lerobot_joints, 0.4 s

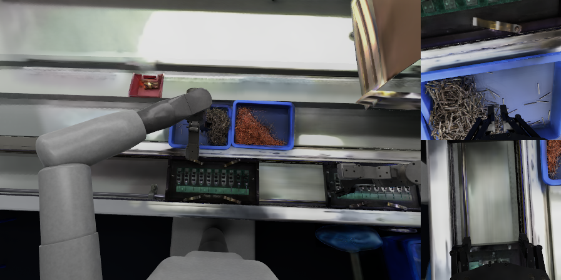R joints 9 89 -35 -92 25 -10 65, 298 -381 110, 0 48 -88, 100 1 0, 71. L joints -91 14 123 -70 10 -35 -53, 466 70 53, 0 0 -100, 7 100 0, 9. Camera 217 8 917, 24 2 -97, 5 -100 -1
{"right_j1.pos": 9.3, "right_j2.pos": 89.3, "right_j3.pos": -35.4, "right_j4.pos": -91.7, "right_j5.pos": 24.9, "right_j6.pos": -10.2, "right_j7.pos": 65.3, "right_grip.pos": 98, "left_j1.pos": -91.4, "left_j2.pos": 13.9, "left_j3.pos": 122.8, "left_j4.pos": -69.5, "left_j5.pos": 10.4, "left_j6.pos": -35.4, "left_j7.pos": -52.8, "left_grip.pos": 13}

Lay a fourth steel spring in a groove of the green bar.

{"right_j1.pos": 9.3, "right_j2.pos": 89.3, "right_j3.pos": -35.4, "right_j4.pos": -91.7, "right_j5.pos": 24.9, "right_j6.pos": -10.2, "right_j7.pos": 65.3, "right_grip.pos": 100, "left_j1.pos": -90.0, "left_j2.pos": 13.1, "left_j3.pos": 123.2, "left_j4.pos": -65.0, "left_j5.pos": 11.9, "left_j6.pos": -38.2, "left_j7.pos": -51.0, "left_grip.pos": 14}
